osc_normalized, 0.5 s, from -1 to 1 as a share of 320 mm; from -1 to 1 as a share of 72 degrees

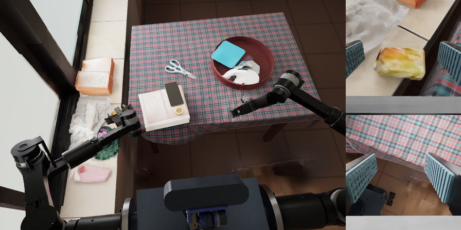R 474 -280 166, 32 11 -94, 34 -94 0, 59. L 614 330 33, 67 38 -64, 49 -87 0, 84. Camera -24 59 1212, 44 -2 -90, -10 -99 -2

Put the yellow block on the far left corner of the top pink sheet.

[0.000, 0.000, 0.000, 0.000, 0.000, 0.000, -0.43, 0.000, 0.003, -0.046, 0.002, 0.001, -0.002, -0.92]
